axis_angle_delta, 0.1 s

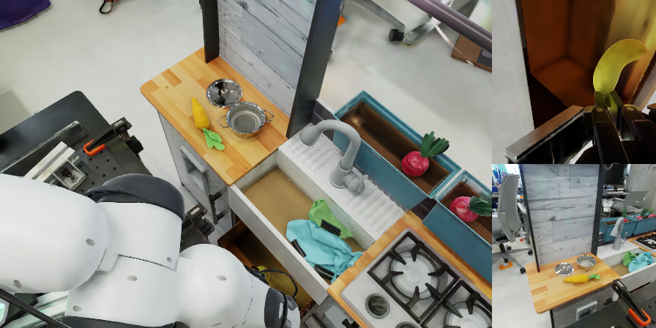R 423 -208 -204, 60 46 -65, -68 -14 -72, 11. Camera 248 -392 881, 30 37 -88, 78 -63 0

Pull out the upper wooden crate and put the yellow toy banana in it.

position: 1.5 -1.5 -1.4; rotation: 0.20 0.42 -0.89 15.3; gripper: 0.0
